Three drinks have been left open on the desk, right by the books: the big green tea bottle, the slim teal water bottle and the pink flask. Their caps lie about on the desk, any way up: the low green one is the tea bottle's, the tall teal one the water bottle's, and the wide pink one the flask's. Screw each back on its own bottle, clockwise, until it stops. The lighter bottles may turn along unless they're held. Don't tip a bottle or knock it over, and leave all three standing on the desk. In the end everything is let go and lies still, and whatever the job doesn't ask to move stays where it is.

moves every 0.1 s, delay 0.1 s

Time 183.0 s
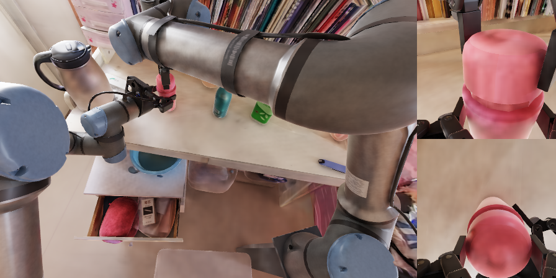C559 R472634389500600500523500403067 L475647391556532576581500441073

R500504500
R500502500
R500502500
R500502500
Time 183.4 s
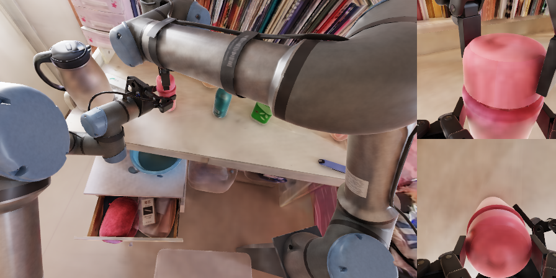C559 R472635389500600500523500403068 L475647391556532576581500441073

R500502500
R500502500
R500502500
R500502500
R500502500
R500502500
R500502500
R500502500
R500502500
R500502500
R500502500
R500502500
R500499500
R500497500
R500496500
R500497500
R500498500500505500490
R500498500500510501490
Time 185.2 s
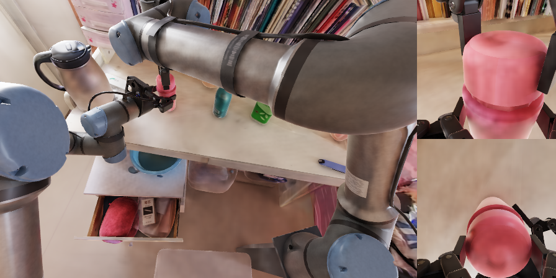C559 R472634389501600500523500403068 L475647391556532576581500441073

R500499500500519501490
R500501500500524501490
R500501500500531500490
R500501500500534500490
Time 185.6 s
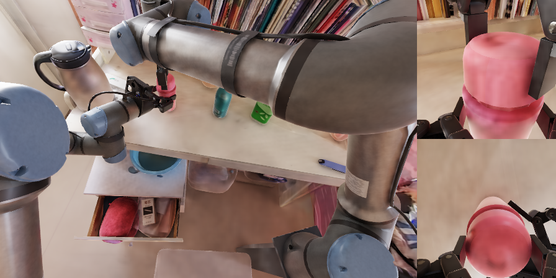C559 R472634389500600500500500400068 L475647391556532576581500441073

R500502500500530500490
R500503500500524500490
R500503500500512500490
R500502500500505500490
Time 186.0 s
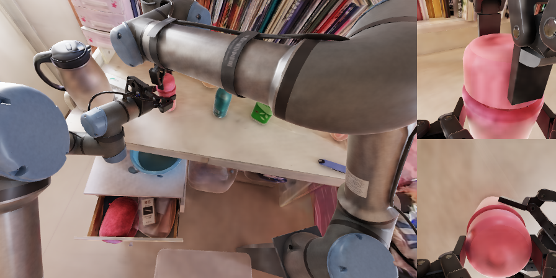C559 R472635389500600500466500406068 L475647391556532576581500441073

hold
hold
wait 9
R500502499499509500490
R500502500499518500490
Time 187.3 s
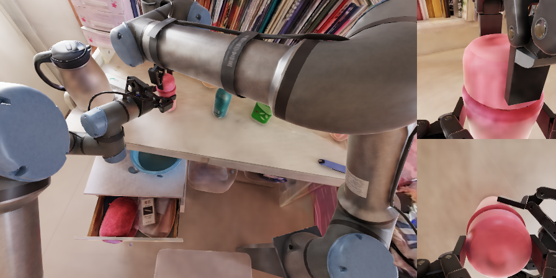C559 R472635389500600500463500407068 L475647391556532576581500441073

R500502500499534501490
R500502500500542500490
R500502500500540500490
R500500500500531500490
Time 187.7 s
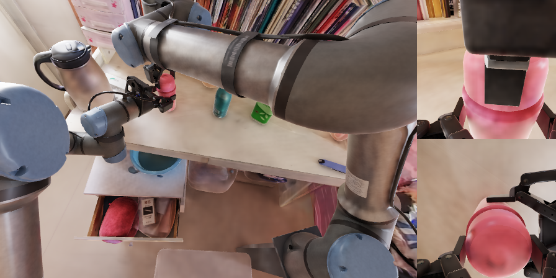C559 R472635389499600499430499429068 L475647391556532576581500441073

R500500499500515501490
R500500499500507501490
hold
R500498499
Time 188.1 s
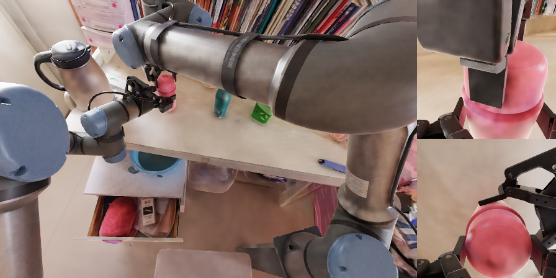C559 R472636389499600500417499445068 L475647391556532576581500441073

R500498499
R500498499
hold
hold
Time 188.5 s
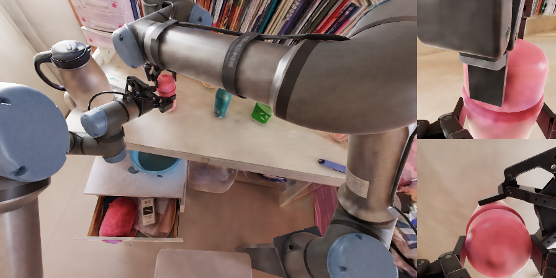C559 R472635389499600500417499445068 L475647391556532576580500441073

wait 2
R500501500500499500490
R500502500500498500490
R500502500
hold
R500502500499509500490
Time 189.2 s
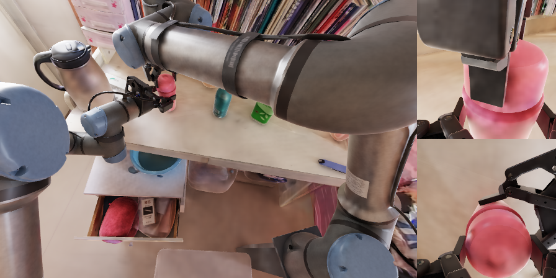C559 R472635389499600500417499444068 L475647391556532576580500441073

R500502500499519500490
R500502500499534500490
R500502500500542500490
R500502500500547500490
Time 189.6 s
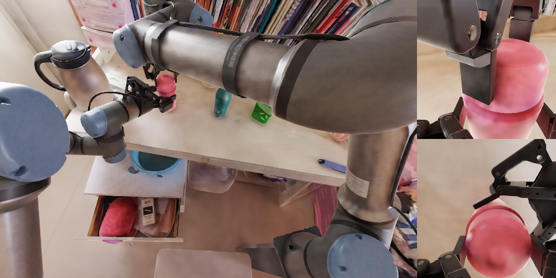C559 R472636389498600499405498468068 L475647391556532576580500441073

R500501500500547500490
R500500500499547500490
R500500500499547500490
R500500500500547500490
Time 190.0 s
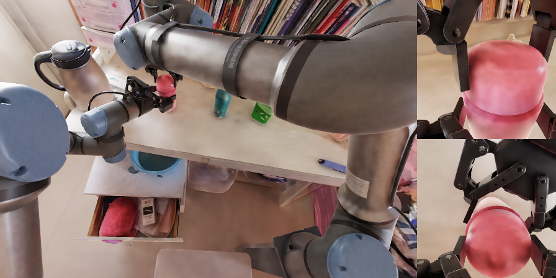C559 R473636389498600500404498527068 L475647391556532576580500441073

R500501500500547500490
R500501500500548500490
R500500500500548501490
R500500500500548501490
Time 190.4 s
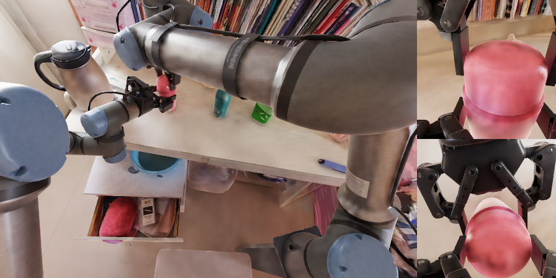C559 R473636389498600500436499576067 L475647391556532576580500441073

R500500500500547500490
R499500500499539500490
R499500499500530500490
R499501500500515500490
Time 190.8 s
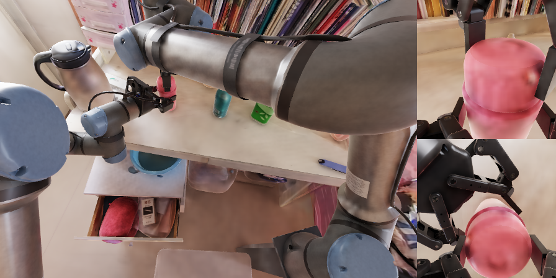C559 R473636389498600501484499599067 L475647391556533576580500441074

R499501500500506500490
hold
hold
hold
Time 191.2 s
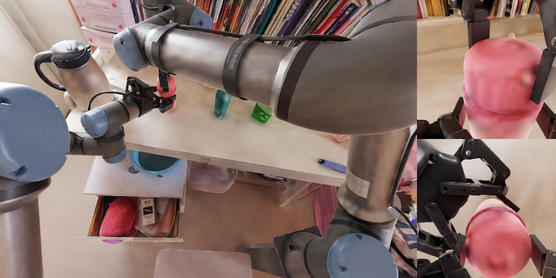C559 R473636389498600501494499600067 L475647391556533576580500441074

hold
R499500500500500500515 L500500500500500500514
R500499500500500500515 L500500500500500500514
R500499500500500500515 L500500500500500500514
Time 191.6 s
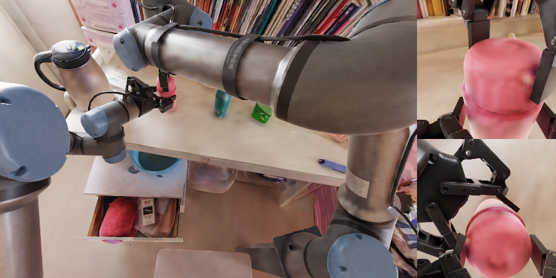C559 R473636389498600501493499600070 L475647391556533576581500441077

R500499500500500500510 L500500500500500500508
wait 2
R500496501 L498498497
R500493501 L496497495
R500483500 L490493487
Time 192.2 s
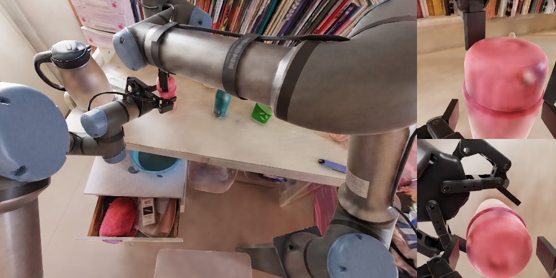C559 R473636389498600501493499600082 L474648391556533576581500441088

R500476500 L487489482
R500465500 L480486473
R500461500 L477484469
R500461500 L477484470
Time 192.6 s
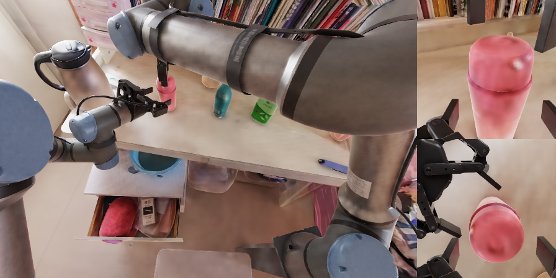C559 R473627389499600500494500600082 L469645383556533576581499441088

R500467500 L481485475
R500477500 L488490484
R500484500 L492493489
R500492500 L497496495
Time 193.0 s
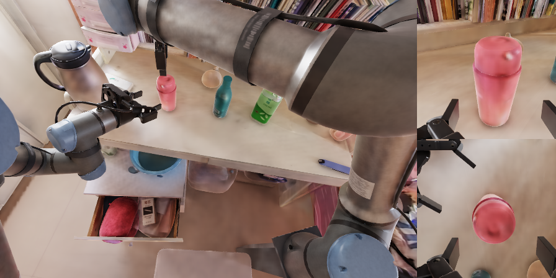C559 R473617389499600500494499600082 L463641375556533576581499441088

R500496500 L498496497
L500497500
L500497500
L500498500
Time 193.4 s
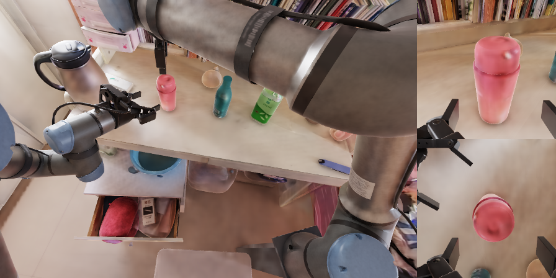C559 R473616389499600501494499600082 L462640374556533576581499441088

hold
hold
hold
hold
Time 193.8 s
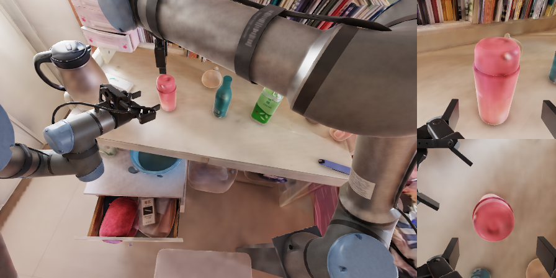C559 R473615389498600501493499600082 L462640374556533576581500441088

hold
hold
hold
hold
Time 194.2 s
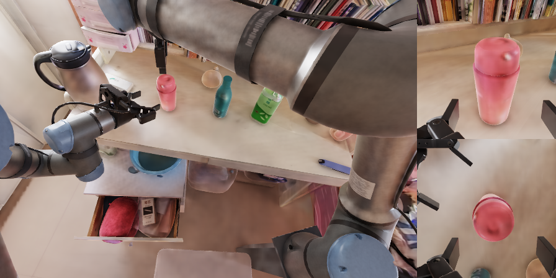C559 R473615389498600501493499600082 L462640374556533576581500441088

hold
hold
hold
hold
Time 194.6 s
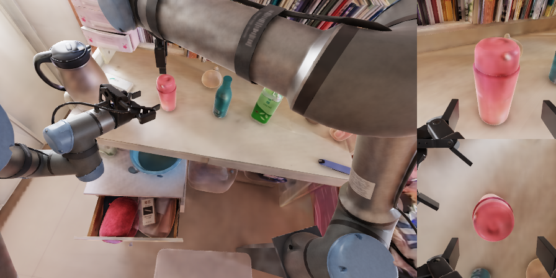C559 R473615389498600501493499600082 L462640374556533576581500441088

done
